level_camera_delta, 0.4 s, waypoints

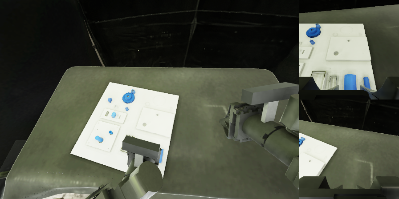R 222 384 141, -11 62 78, 99 -1 15, 30. L -36 493 67, 22 60 77, 96 0 -27, 48. Camera 543, -5 86 52, 100 5 0

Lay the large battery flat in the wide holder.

R500500500500500500499 L501512499500500499499
